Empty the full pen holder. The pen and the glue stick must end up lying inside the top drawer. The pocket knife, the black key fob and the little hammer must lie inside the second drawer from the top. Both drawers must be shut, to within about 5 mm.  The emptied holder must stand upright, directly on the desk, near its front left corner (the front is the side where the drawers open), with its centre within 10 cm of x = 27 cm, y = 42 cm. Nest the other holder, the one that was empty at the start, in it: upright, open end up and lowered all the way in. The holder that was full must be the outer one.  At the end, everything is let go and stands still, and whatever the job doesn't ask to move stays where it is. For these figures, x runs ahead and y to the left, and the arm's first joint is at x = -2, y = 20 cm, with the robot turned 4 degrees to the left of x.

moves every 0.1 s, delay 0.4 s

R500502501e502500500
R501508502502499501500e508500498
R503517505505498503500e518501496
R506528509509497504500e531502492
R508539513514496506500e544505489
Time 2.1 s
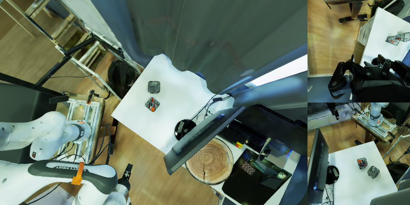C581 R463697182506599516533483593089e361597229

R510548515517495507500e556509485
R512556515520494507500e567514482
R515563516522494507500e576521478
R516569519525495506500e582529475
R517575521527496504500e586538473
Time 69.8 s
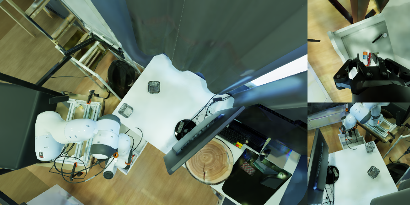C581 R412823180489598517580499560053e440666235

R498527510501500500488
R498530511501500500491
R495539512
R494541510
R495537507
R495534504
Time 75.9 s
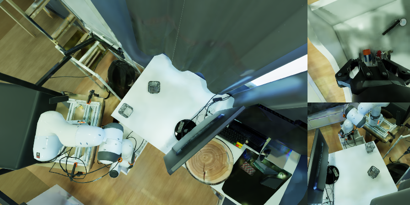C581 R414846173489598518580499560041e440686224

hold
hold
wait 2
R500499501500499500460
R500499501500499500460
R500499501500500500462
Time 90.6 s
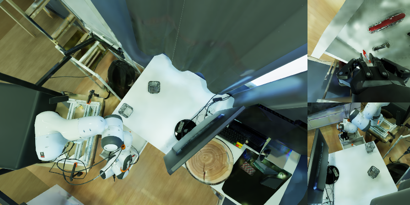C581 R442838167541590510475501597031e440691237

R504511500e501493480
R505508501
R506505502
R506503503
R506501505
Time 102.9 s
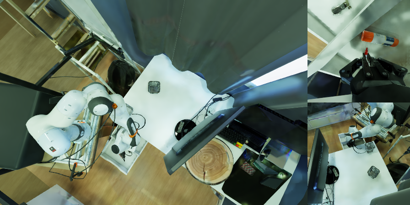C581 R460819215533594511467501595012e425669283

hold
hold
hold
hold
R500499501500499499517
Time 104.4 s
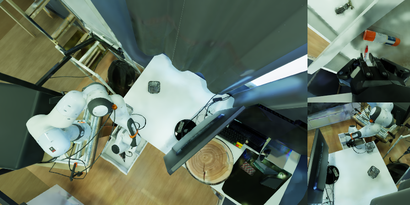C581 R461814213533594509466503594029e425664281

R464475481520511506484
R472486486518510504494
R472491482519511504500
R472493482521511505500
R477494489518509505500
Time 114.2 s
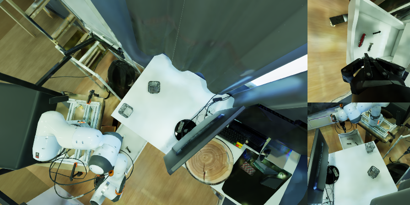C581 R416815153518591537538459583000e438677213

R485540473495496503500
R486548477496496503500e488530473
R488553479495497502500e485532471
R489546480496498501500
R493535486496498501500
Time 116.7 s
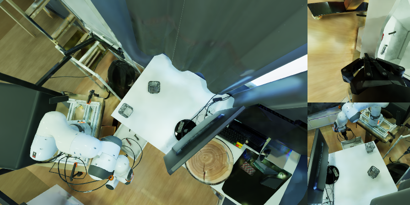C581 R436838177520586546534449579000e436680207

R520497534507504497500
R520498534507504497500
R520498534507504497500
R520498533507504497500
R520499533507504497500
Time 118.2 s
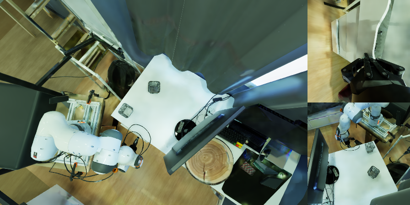C581 R463835219531569565529428562000e438678215

R504508502
R503508500
R503508500
R503508501
R504509501
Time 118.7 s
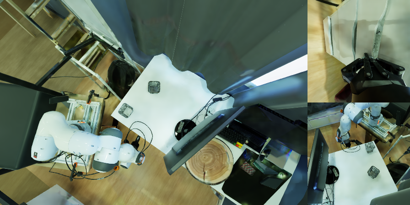C581 R468834225532566568528425560000e439678217

R504509502
R504509501
R504509501
R504509501
R504509501
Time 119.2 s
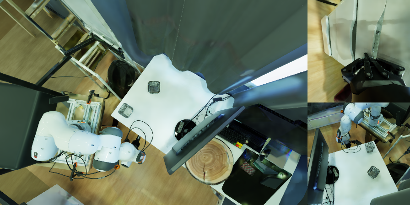C581 R469834227532566568528425559000e439677218

R504509501
R504509501
R504509501
R504509501
R504509501
R504509501
R504509501
R504509501
R504509501
R496504489
R488500477
R486499474
R479481467495500502500
R472464464491498503500
R472453469489497503500
R474448475487496503500
R475449482486495504500
R475452485486494505500
R474454485486495505500
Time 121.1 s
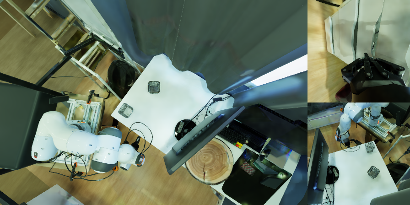C581 R467829221532568566529427562000e438672218

R475455483486496505500
R476455481486497505500
R477454480486497505500
R481444486484496505500
R484433493482496506500
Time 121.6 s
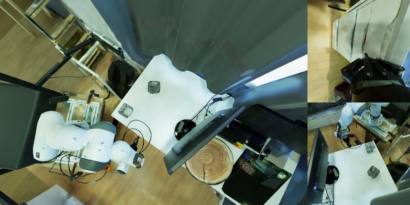C581 R463809218525577558525437573000e434650227

R490438504484497505500
R495446513487498503500
R497457516489499502500
R497466513490500503500
R499470512490500503500
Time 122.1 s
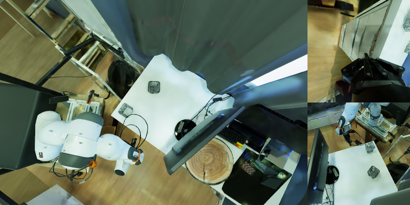C581 R460790218516587546521451585000e425631236

R503472513491500502500
R506473515491501502500
R507473516491501502500
R508473517491501502500
R509473517492501501500
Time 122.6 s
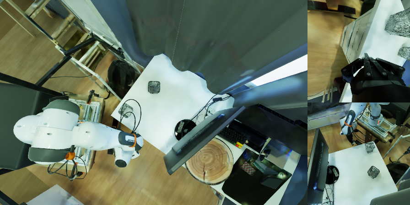C581 R463775231512591539518460590000e411616245

R510473517492501501500
R510473516492501501500
R511473516492501501500
R511474517492501500500
R512474517492502500500
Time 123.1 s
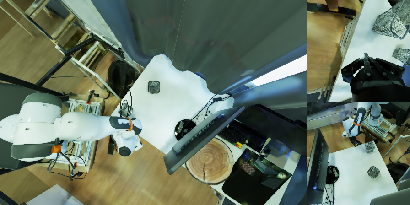C581 R468765244509594532515467593000e401610248

R512475518492502500500
R513477518493502500500
R515480518493502500500
R518482518493502500500
R521483519493501500500
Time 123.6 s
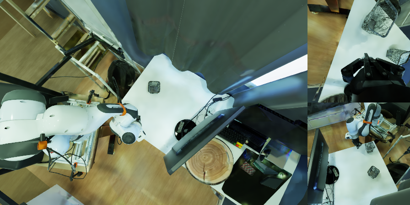C581 R472755257506597525513475596000e393606250

R523486522493501501540
R524489526494501501540
R525492528494501502540
R522497519494501503533
R524504519493501503524
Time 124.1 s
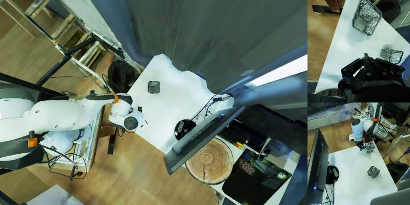C581 R476747270506598518510481598003e388604251

R526509520492501503514
R529512525492501503505
R526514520492501503500
R526516520492501502500
R526517520492501502500
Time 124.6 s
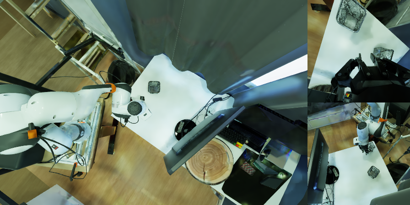C581 R480742283505599516508483598044e388605255

R527517523493501502500
R528516525493501502500
R529517526493501502500
R529517526492501503500
R529518526492501503500
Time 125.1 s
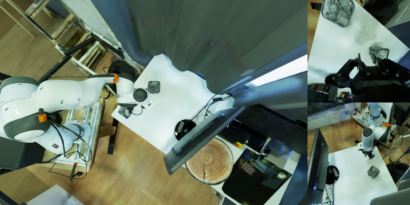C581 R486743297504599512507488599046e392610265

R530518526492500502500
R529519524492500502500
R527518520493500502500
R524518515493501501500
R521516506494501501500
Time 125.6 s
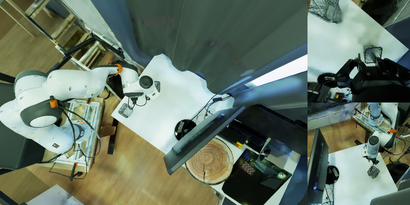C581 R491745310502600509506491599046e395616273

R518515503494501501500
R516514501494501502500
R516513501494501502500
R515513501495501501500
R515513500495501501500
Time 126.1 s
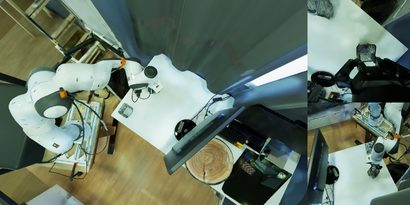C581 R497747320502600506505494600046e399623280

R514513499495501501500
R513513499495501501500
R513513497495501501500
R511513495495501502500
R510513492495501502500
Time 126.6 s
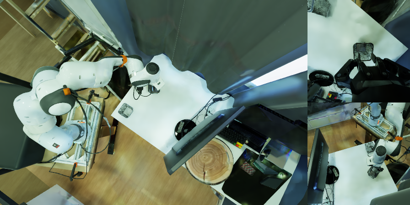C581 R499748324501600504504495600046e400626282

R510512491495501501500
R510512490496502501500
R510512489496502501500
R509510490496501501500
R508507492
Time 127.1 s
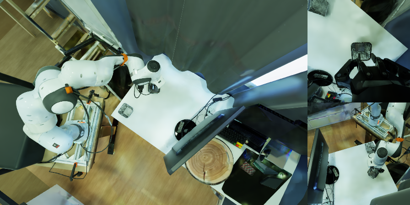C581 R500748326501600504504496600046e401628284

R505504496
R502500499
hold
R499497501
R498498500
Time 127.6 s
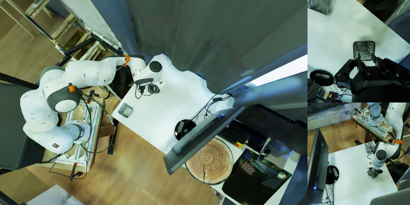C581 R502751323500600500505500600046e402631285

R498499500
R498499499
R498499499
R498499499
R498499499
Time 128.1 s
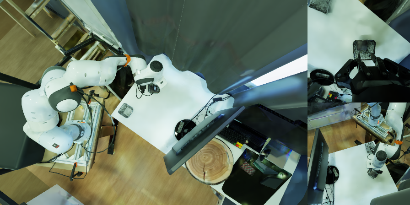C581 R502751324500600499505501600046e403632286

R498499499
R494511499
R492521499501501500500
R492523499
R495527502
R499527504
R501526505502501498500
R503521505502501497500
R504519505503501497500
R505516506503501497500
R505516506503500498500
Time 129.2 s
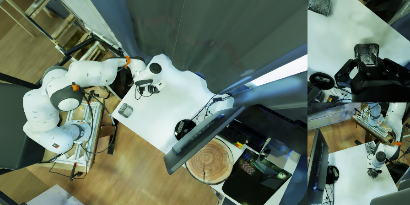C581 R499758322498600498506503600046e403633287

R505516506503500498500
R506517506504500497500
R507517507504500497500
R507514506503500497500
R506511506503500498500
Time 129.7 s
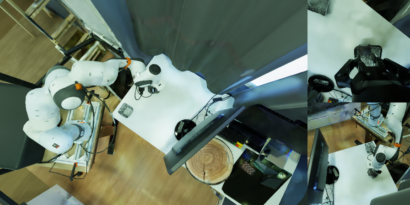C581 R498762322497600497506503600046e404636288

R507508506503500498500
R507507507504500497500
R507506507504500497500
R507506507504499498500
R505506505503499498500
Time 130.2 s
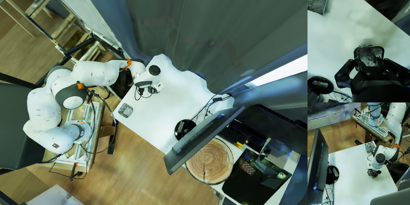C581 R498765322498600497507503600046e405637288

R504505503
R503503502
hold
hold
hold
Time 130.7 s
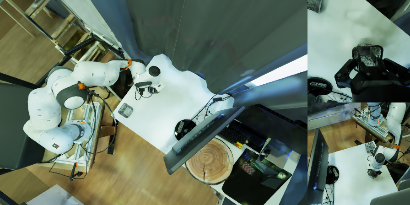C581 R500766323500600500507500600046e405637289

hold
R500499500500500500540
R500499500500500501540
R499499500499500501540
R499499500499500501531
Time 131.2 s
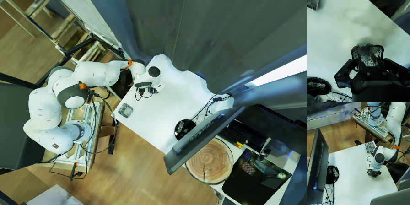C581 R500767323500600500506500600046e405638289

R499500499499500501527
R499500499499500501527
R499500499499500501527
R499499499499500501527
R499500499499500501527
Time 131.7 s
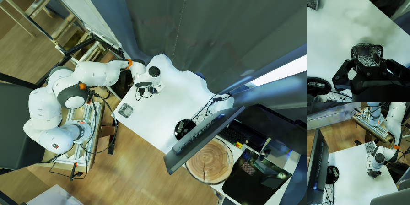C581 R500766324501600500506499600062e405638289

R499500499499500500527
R500500498500500500527
R500500498500500500527
R500500498500500500527
R500500498500500500527
R499500499500500500527
R499484499500500500527
R499469499500500500527
R492454493500503500527
R483442488500506500527
R466436478500512500527
R451435468500516501527
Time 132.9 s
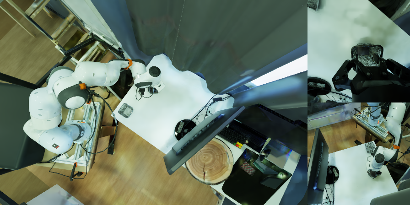C581 R501766323500600500506500600062e405637288

R453453473501513501527
R446459469502514502527
R442463465502516502527
R441470462501516501527
R441475464502515500527
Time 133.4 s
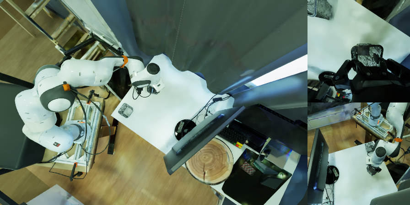C581 R497745317502600499518501598062e396625283

R445482470503512500527
R447488472504512499527
R449492473505511499527
R451494476505510499527
R460495485506507499527
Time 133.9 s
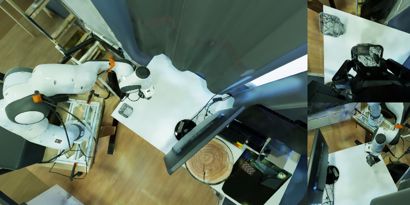C581 R484736305499600496533504594062e386612273

R464495491507506499527
R468496494506506499527
R471496495506506499527
R473497497506505499527
R476497499506504499527
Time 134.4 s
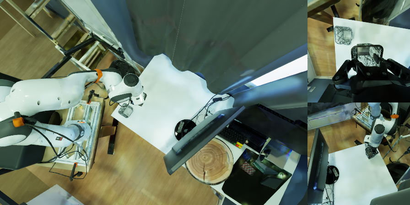C581 R470733293499600495545505589062e380603256

R479498501506503499527
R481498502506503498527
R483499502506503498527
R483499501505503498527
R485499502505502499527
